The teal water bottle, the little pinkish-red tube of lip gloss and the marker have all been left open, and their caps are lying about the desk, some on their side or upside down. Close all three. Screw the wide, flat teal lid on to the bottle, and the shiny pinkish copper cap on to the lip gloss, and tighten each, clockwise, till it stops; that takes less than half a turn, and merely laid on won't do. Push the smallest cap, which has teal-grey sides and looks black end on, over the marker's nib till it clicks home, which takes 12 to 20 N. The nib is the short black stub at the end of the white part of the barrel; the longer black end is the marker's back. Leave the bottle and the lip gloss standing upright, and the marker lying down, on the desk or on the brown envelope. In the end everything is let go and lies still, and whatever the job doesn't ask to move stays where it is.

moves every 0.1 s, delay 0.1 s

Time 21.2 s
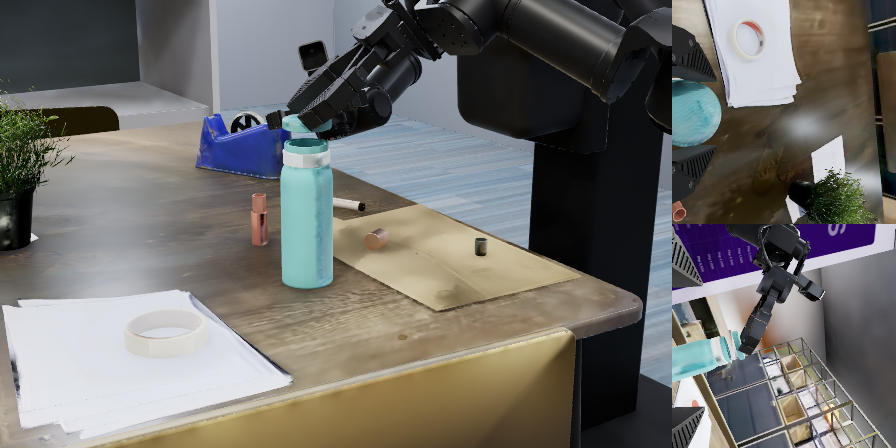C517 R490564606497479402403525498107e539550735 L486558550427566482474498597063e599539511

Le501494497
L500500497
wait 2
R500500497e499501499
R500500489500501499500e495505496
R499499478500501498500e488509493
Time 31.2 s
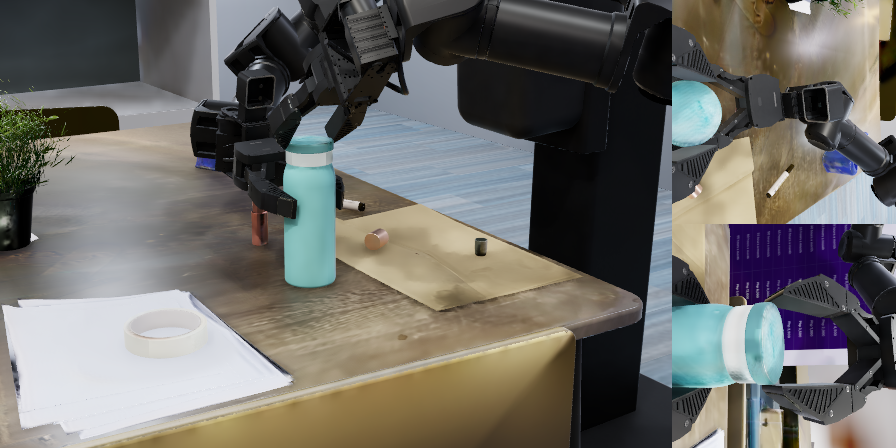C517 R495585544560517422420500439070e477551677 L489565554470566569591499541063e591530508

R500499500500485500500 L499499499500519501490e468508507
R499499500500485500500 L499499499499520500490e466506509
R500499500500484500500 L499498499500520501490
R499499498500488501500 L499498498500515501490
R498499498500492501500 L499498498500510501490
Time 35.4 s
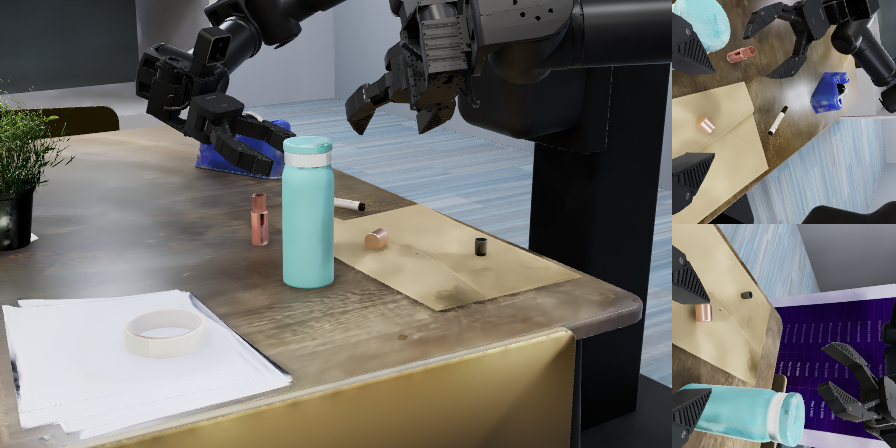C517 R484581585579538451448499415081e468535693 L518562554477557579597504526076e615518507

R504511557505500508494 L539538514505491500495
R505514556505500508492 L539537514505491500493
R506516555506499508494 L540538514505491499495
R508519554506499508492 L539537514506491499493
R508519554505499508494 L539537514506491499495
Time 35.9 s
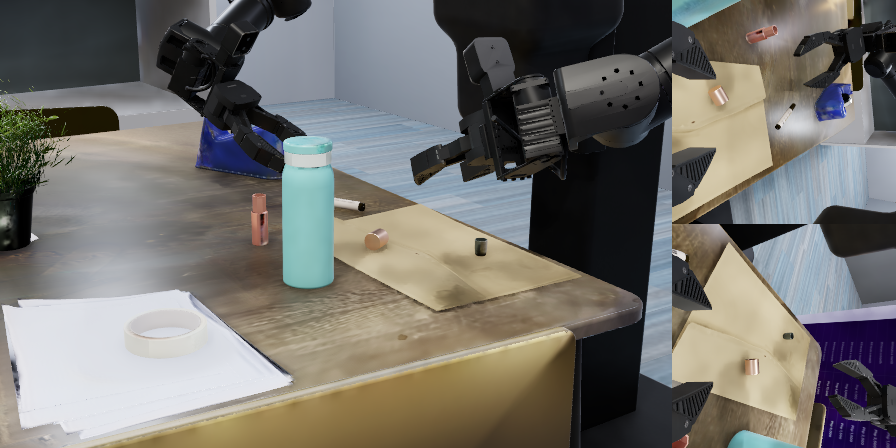C517 R485588613572553456449499414070e473525716 L535580560461550578591504542066e630509511

R508519554505500507492 L538537511505490499494
R507519553505500507494 L538537510505490499500
R507517547505499506493 L534533509504492499495
R506514540504499505495 L530529509504493499500
R505510529503500504500 L522521506503495500500
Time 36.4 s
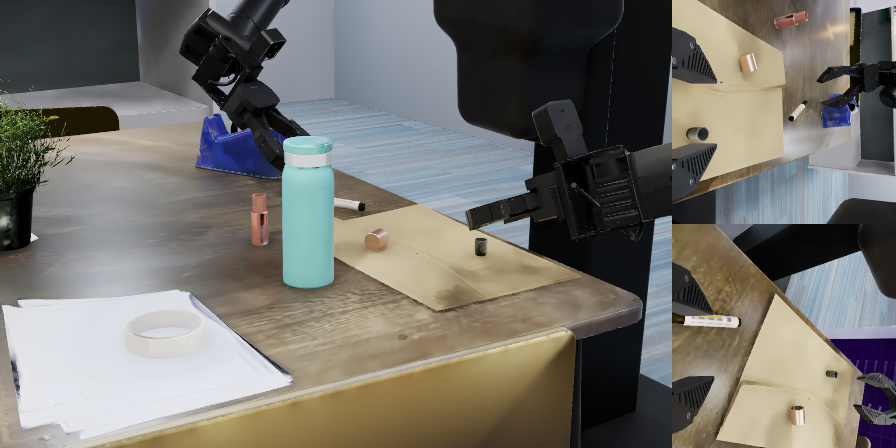C517 R488597638565566462450500414060e480514730 L552596566448543574582502557059e633509513

R504508523503500503500 L518517505502496499500
R504503512 L509508502
R502501505 L505503501
hold
hold
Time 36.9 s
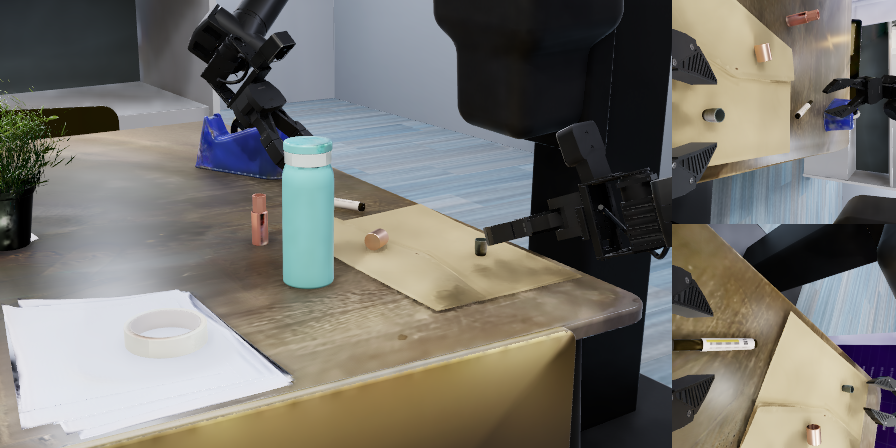C517 R489599645563569464450500413058e483511733 L557601567445541573580500561058e632513513

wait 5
R503503498500500500495 L499504503503500502500
R506507496500500500495 L497507505505500504500
R510511494500500500491 L496511508506500504500
R513514493500500500493 L495512509507500505500
R513514493500500499490 L494511511506500504490
R513513493500500499493 L493511511504500502490
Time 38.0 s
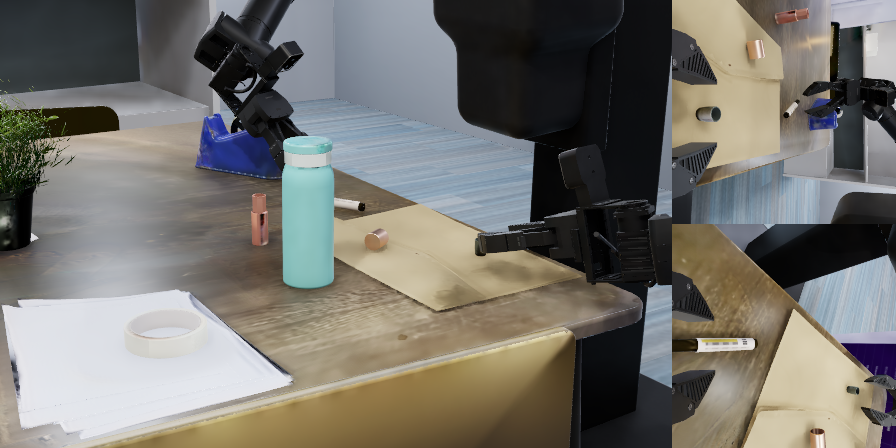C517 R492604643562570464449500414048e482513732 L555605571442529576580500560057e629524513

R511512494500500500492 L492507509502500501485
R510510495500500499495 L492504509501500501490
R507507495500500499495 L494503507500500500490
R505506496 L495502506500500500494
R503504498 L496500504500500501495
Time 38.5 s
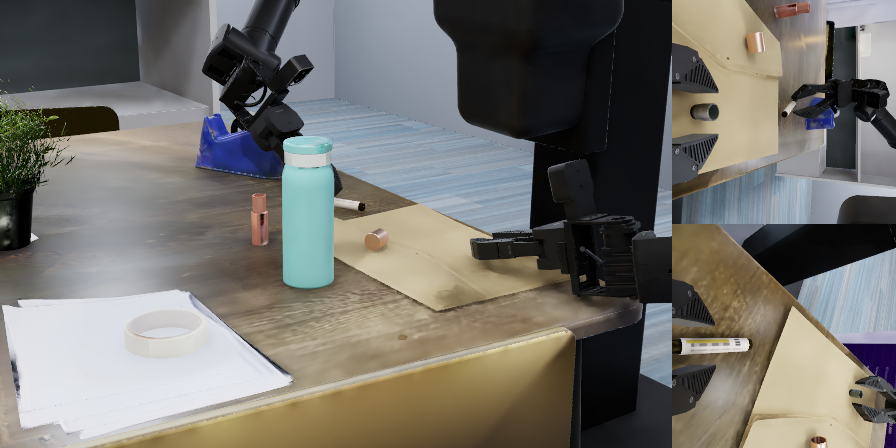C517 R496609641562569463449500414038e482516731 L552608575442527577580499560040e626530514

R503503499 L497499504
R501501499500500500463 L498499502500500500462
R501501499500500500463 L498499501500500500463
R501501499500500500474 L498499500500500501474
R501500499500500500486 L498499500500500501484
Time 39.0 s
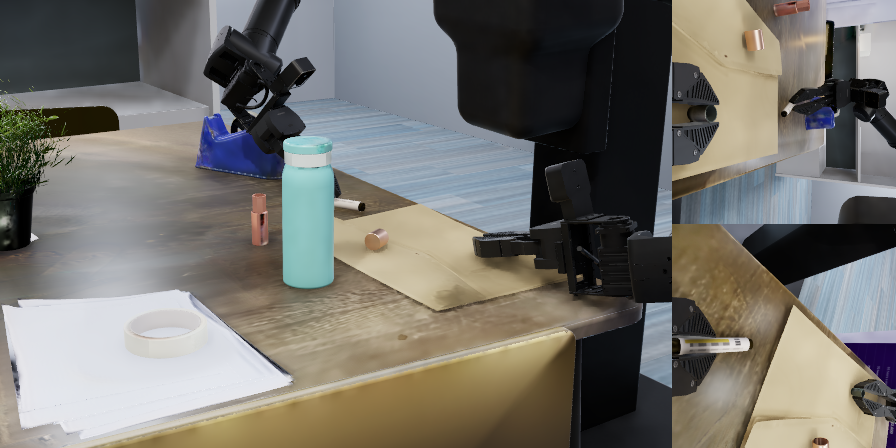C517 R497610640562569463449500414015e482516731 L552608577442526577580500560017e626531514

R501500499500500500486 L498499499500500500484
R500500499500500500486 L499499500500500500483
hold
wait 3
R500494497499498501490 L495494507500500496490
R501487494499495503490 L490489515501499493490
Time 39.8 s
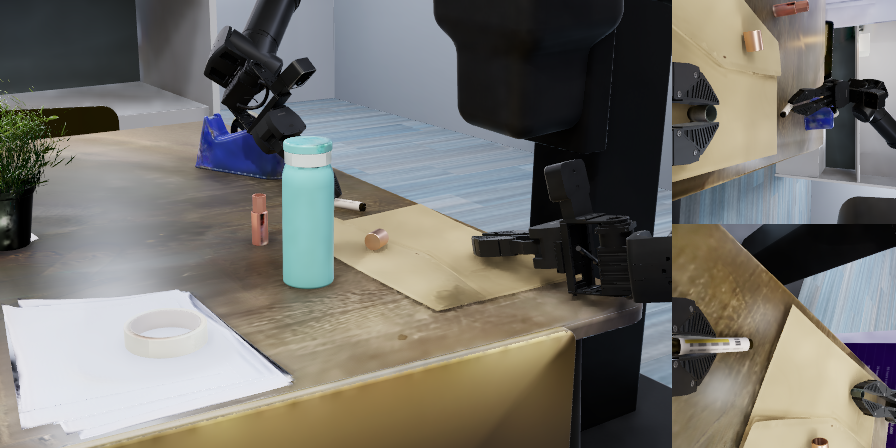C517 R497610640562569464449500414015e481516730 L551608577442527577580499560017e626530514

R501482489499492505490 L484484524502498489490
R499480487498490507490 L482486529502498486490
R499483486497489508490 L482487531502498485490
R500486486497488508490 L482491531502498484490
R501488486498488508490 L482493531502498483490
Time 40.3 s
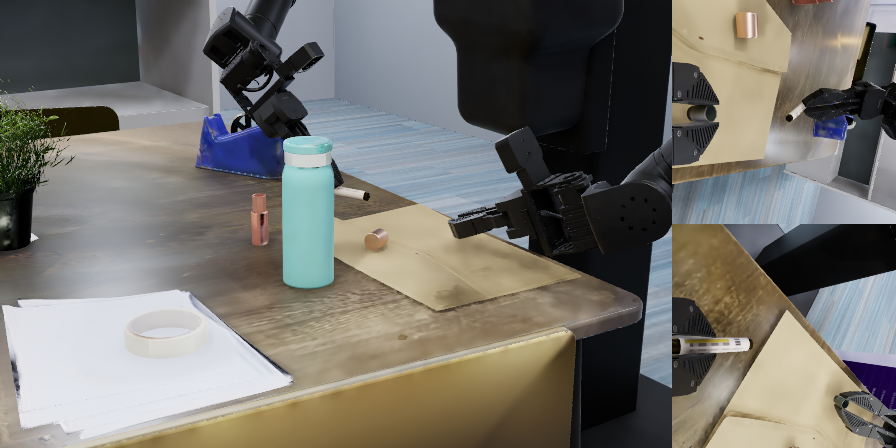C517 R498603636560575472464494407015e480516729 L544605589448540575574478563017e628523513

R501487486498488508490 L482494531501498483490
R501487486497487508490 L482494532501498484490
R500487486497488508490 L482494532502498484490
R501488486498488508490 L483494531502499484490
R501488486498488508490 L482494530501499484490
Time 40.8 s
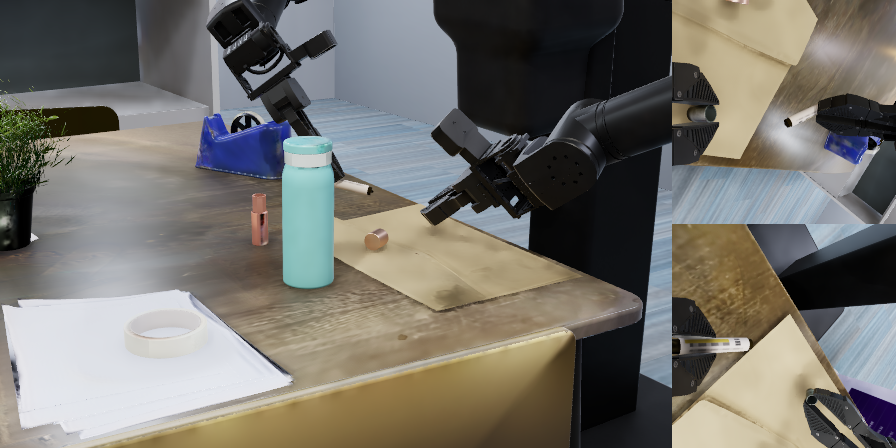C517 R499598630554583483487488402015e476519723 L535604604459554574558453566017e621528512

R501487486497487507490 L481495529501498484490
R500487486497487508490 L481495529501498484490e463534507
R500488486498488508490 L481497526501498484490e461533511
R501488487498488507490 L480497525502498484490
R501490489498490506490 L481499517501498486490
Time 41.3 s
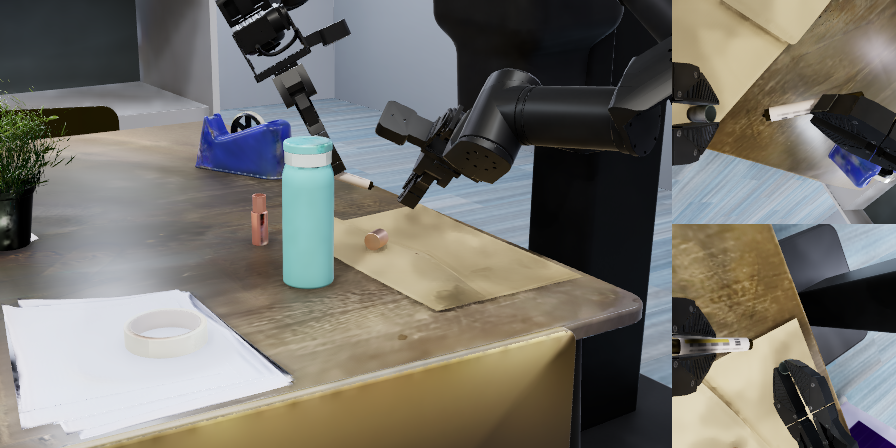C517 R499593624545589492510486402015e472522716 L527602620475562574537435566017e603543514

R501490490498491506490 L480500509500498488490
R500492492498493505490 L484501504500498491490
R500494494498495503490 L487501502500499494490
R500496497499497502490 L494502501500499496490
R500498499 L498501500
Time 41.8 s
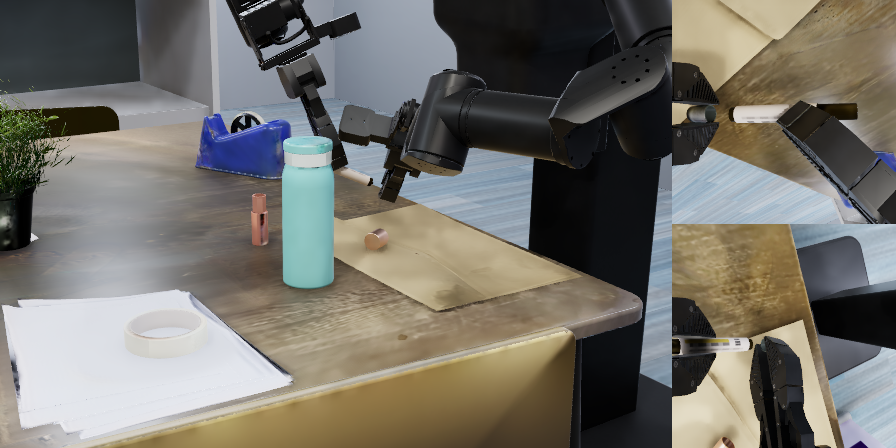C517 R500590621539592495523485404015e469523711 L519601624484565575524429566017e589549518

hold
hold
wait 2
L497499500
L494496500
L492495499
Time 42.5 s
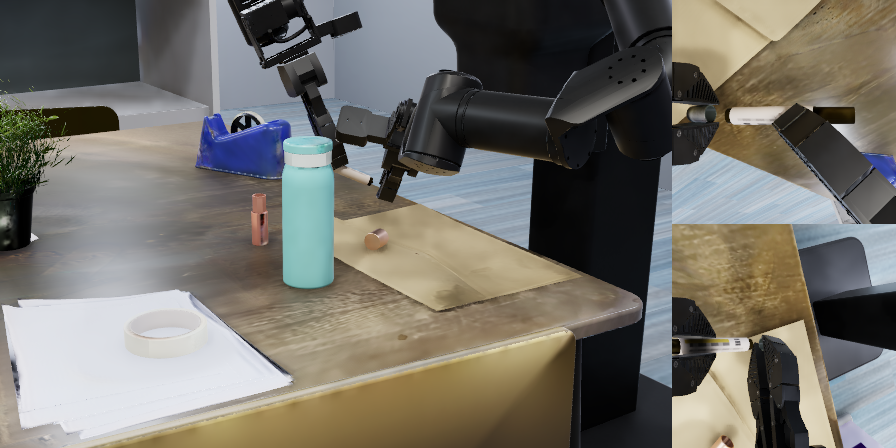C517 R500590620538592494524484404015e469523711 L519601624485565575522429566017e588549518

L492496499
L493497498
L494497498
L496499499
L498499499
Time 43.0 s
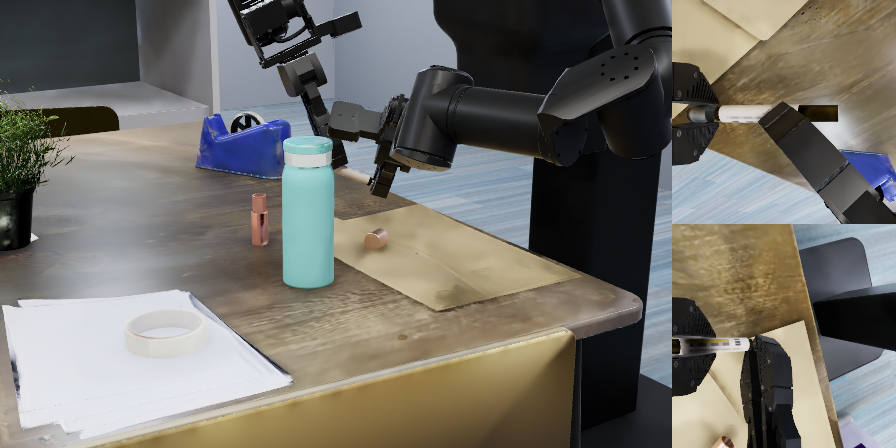C517 R499590620538592495524485404015e469523711 L516599624485565575522429566017e585549518

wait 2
L496499499
L494498499
L492497499
L493497499
R503501500 L492497499
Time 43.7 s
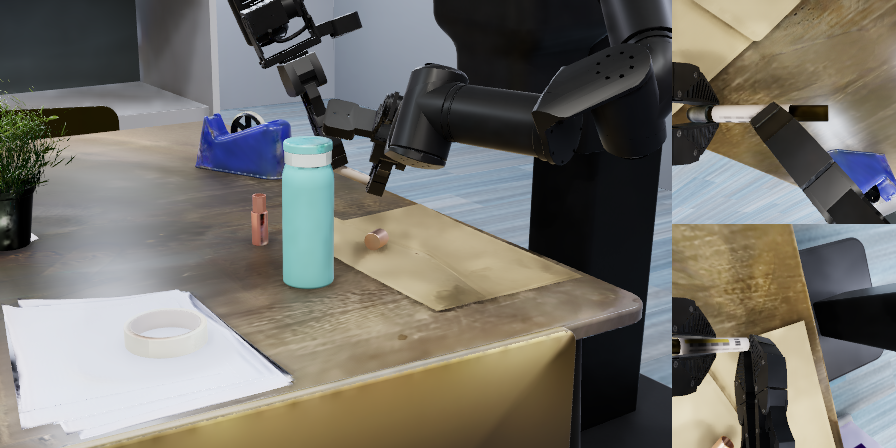C517 R499590620538592495524485404015e469523711 L514598624485565575522429566017e583548518

R506502500 L491496498
R508503501 L490496498
R510504502 L489495499
R510503502 L490495499
R510502502 L491495499
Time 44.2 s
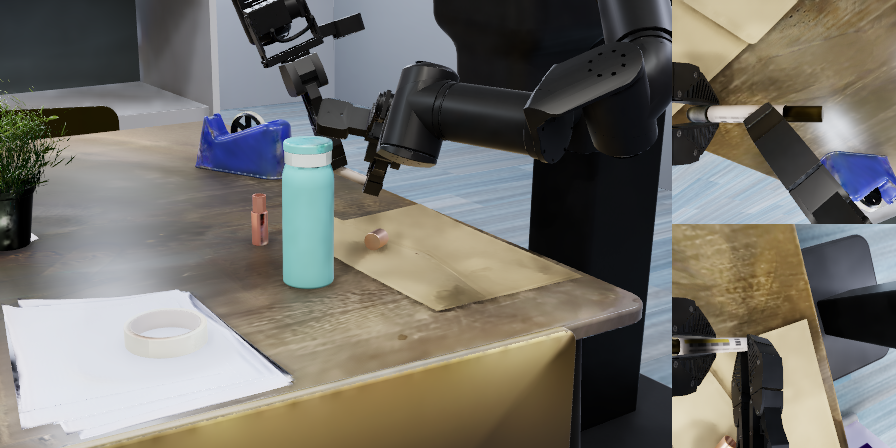C517 R499590620536593494523485404015e469523711 L513598623487566574523429567017e581548518

R504500501 L496497500
R499497500 L500499501
R499498500
hold
L498499500
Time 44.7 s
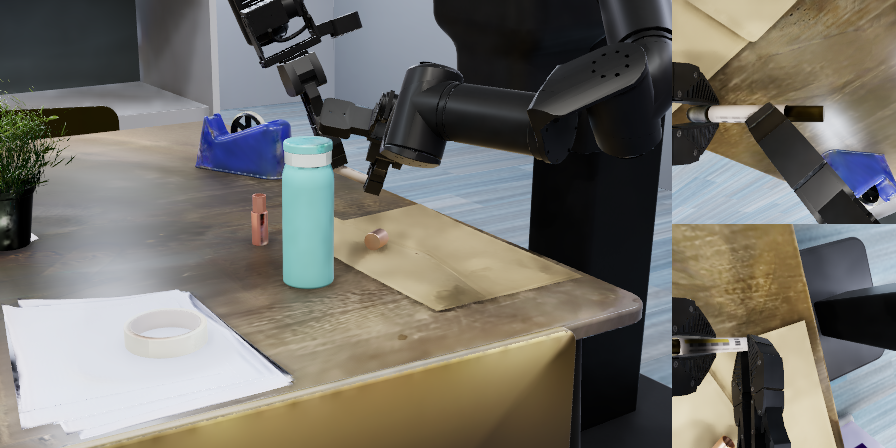C517 R499590620537593494524484404015e469523711 L513598624486565575522429566017e582548518

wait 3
R504501500 L496498499
R508503501 L493497499
R510504501 L491496499
R512504502 L489494499
R513504503 L489493499
R513504503 L489493499
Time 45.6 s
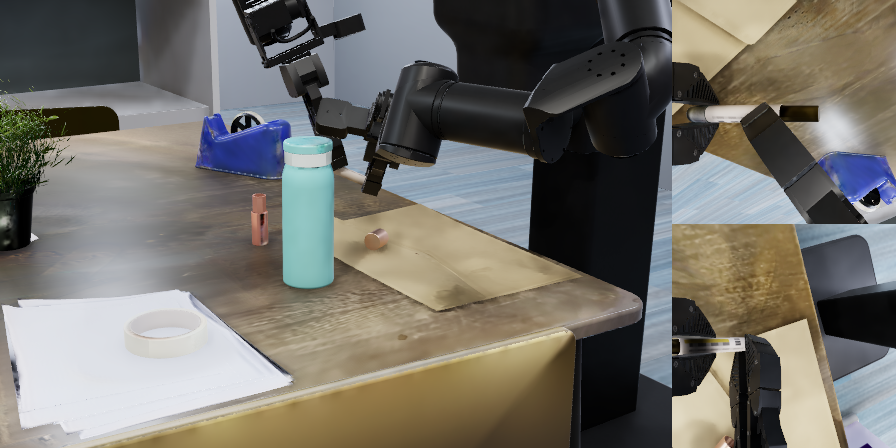C517 R499590620535593494523485404015e469523711 L513598623487566574523429567017e581548518

R513503503501499497490 L489493500
R512503503501499497490 L489493500
R512502503501498497490 L489493500
R513502503501498497490 L489493500
R513502503500498497490 L489493500
R512502503500498497490 L489493500
R512502503501498497490 L489493500
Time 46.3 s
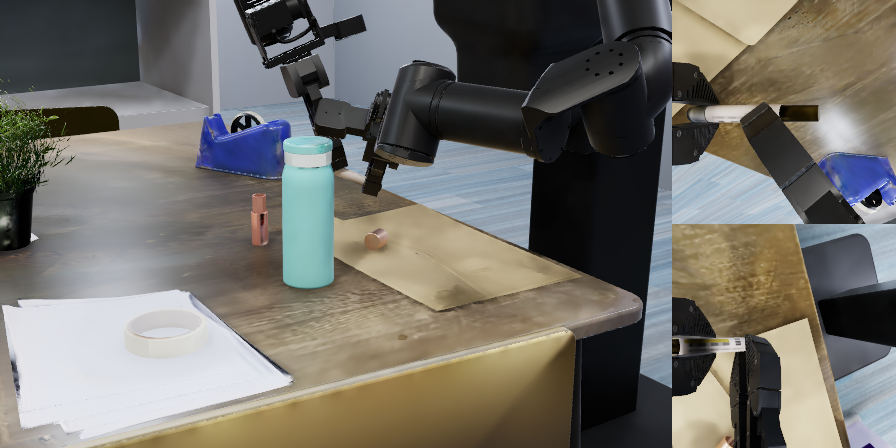C517 R499591620535593494523485404015e469523711 L513598623488566574523429567017e580548518

R512502503501499497490 L489493500
R512502503501499497490 L489493500
R512502503500498497490 L489493500
R513502503500498497490 L489493500
R512502503500498497490 L489493500
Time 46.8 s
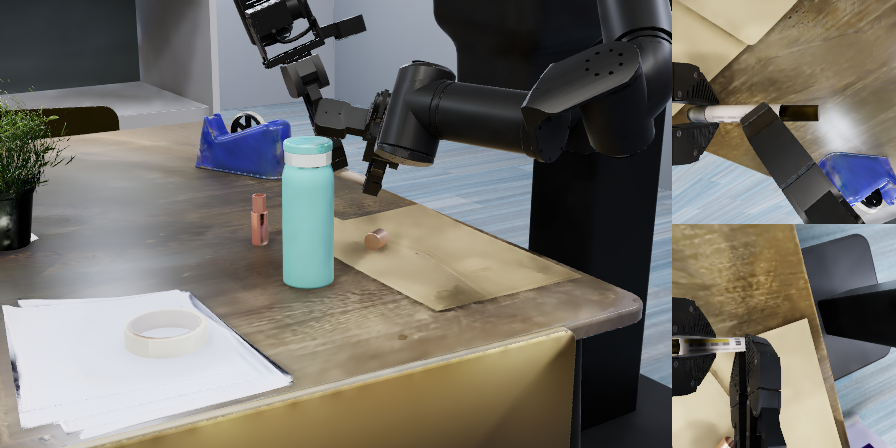C517 R499591620535593494523485404015e469523711 L513598623488566574522429567017e580548518

R512502503501499497490 L489493500
R512502503501499497490 L489493499
R512502503500498497490 L489493500
R505499502500498497490 L496497501
R497495500501498497490 L504500502
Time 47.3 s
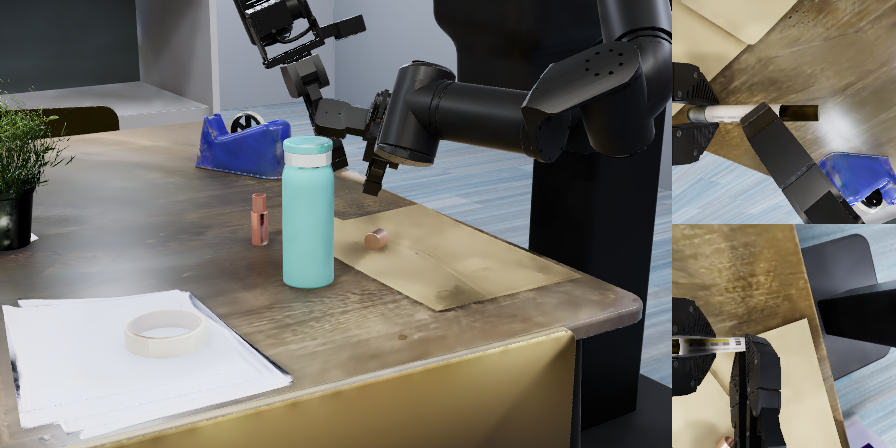C517 R500591620536593494523485404015e469523711 L513598623487566574523429567017e581548518

R498496500 L503500501501499502523
R498499499 L501500500500500501523
L501501500499500499520
L503501501500501499509
L503501502
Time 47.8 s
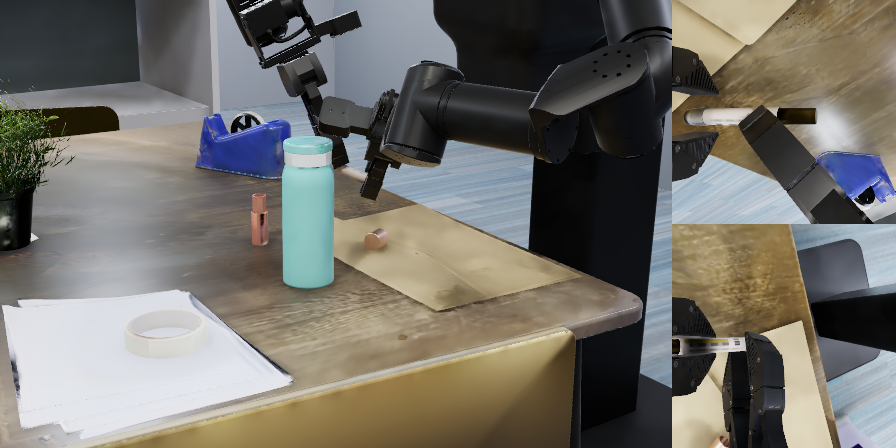C517 R500590620539592495525485404015e469523710 L512598623484565574523429567038e583548518

L503502501
L502501500
L502501500
R497503502500502498490 L505496492499498498500
R495506504501504496490 L508492484499495496500
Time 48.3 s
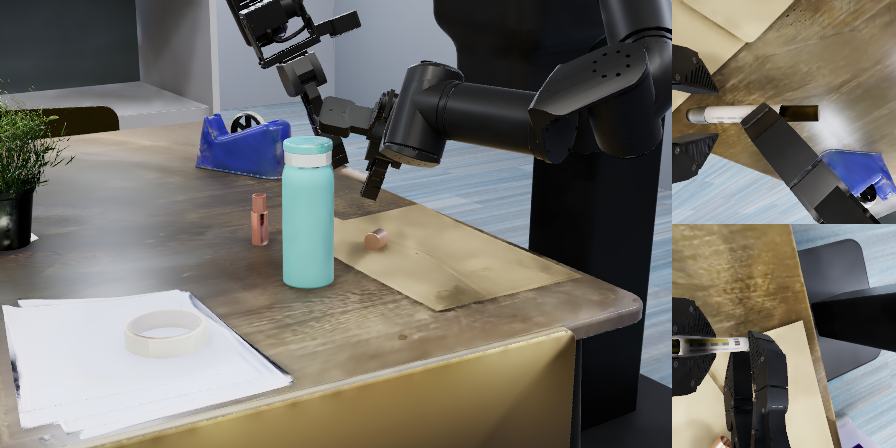C517 R499590620539592495524484404015e469523710 L513598623485565574522429567039e583548518

R490512510504509491490 L507490478498491494500
R487517514506511487490 L506489475497489493500
R483521516506512486490 L505492476497488492500
R484520515506512486490 L503495477496486490500
R484520515506512486490 L503496478496486490505
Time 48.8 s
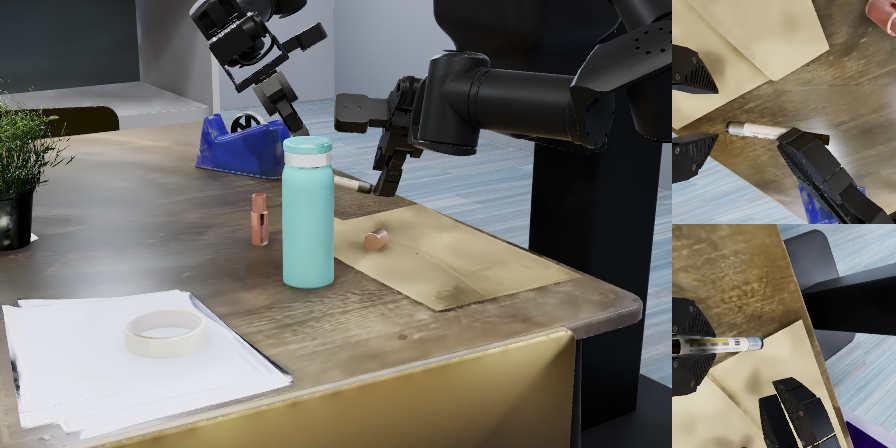C517 R494596625555583493506488401015e470525712 L516594611481571568499431572039e593541513

R485520515506512486490 L504495479497486490505
R487520513506511487490 L503496479497486490505
R488520512505510489490 L502497479497486490500
R493518509504507492490 L501498479496486490500
R496517507503505494490 L501499479496486490500
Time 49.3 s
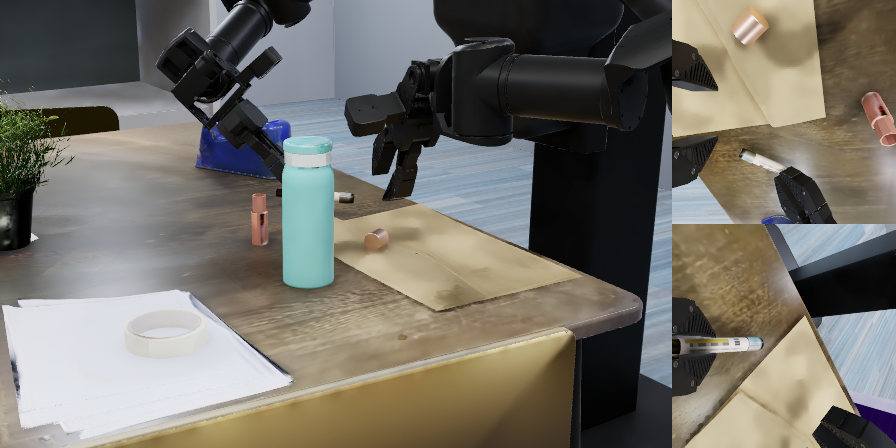C517 R486605631570571488485498401015e471529711 L517593599479579557466439572045e601536510

R499511503501502496490 L500500480497486490500
R500508502 L498501479497486490500
R502505500 L497503479497486490505
R502504501e497497498 L496503479496486490505e501505502
R501502501501500500514e497495498 L495504479496486490505e498507503
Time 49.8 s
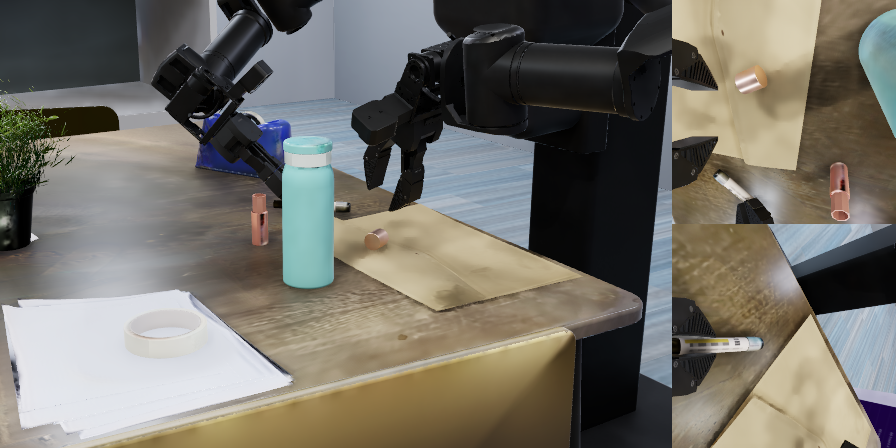C517 R485609632572568487483500402015e472532709 L517595587482587546437454563047e603534509

R500500501501500500512 L495503482497486490500
R500500500500500500525 L496504482497487491500
R501500501500500500520 L495503484498489492500
R500500501500500500513 L496502487498491493500
R500500501500500500505 L495501488498493495500
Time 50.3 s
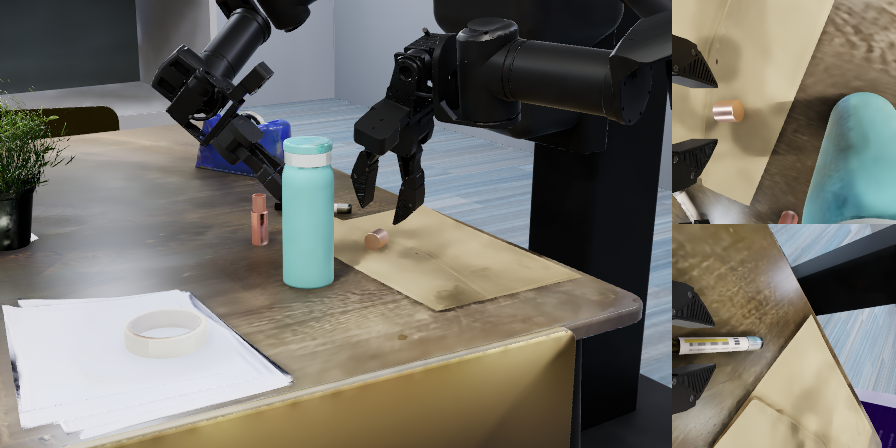C517 R485609632572568487483500402039e471531708 L515598578489592538417470548051e601536510

L497500493499495497500
L497500495499497499500
L498500498
hold
hold
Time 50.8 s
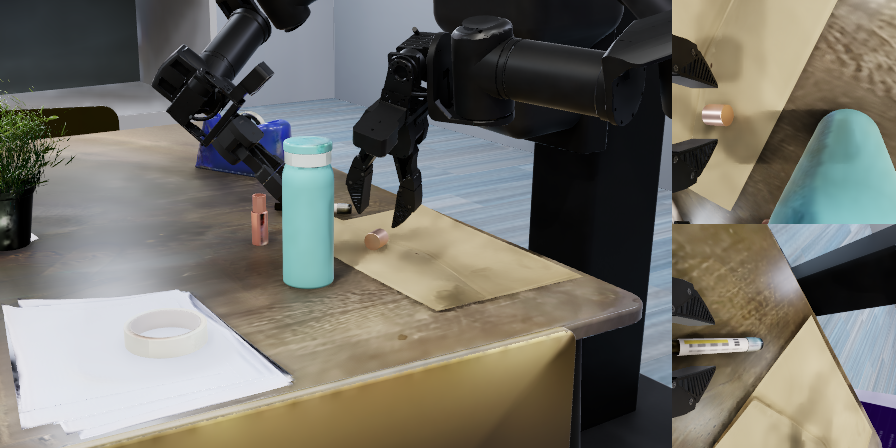C517 R486610632572568488483500401042e471530709 L515598575491593536414475543051e599537510

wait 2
R495491498499503498500 L499503501
R491483496498505497500 L499507503
R484480491497509496500 L500510505501499499500
R480479486497512494500 L500512506
R478487480496513493507 L500512505501499500493
R478494475496514492507 L500511505501499500493
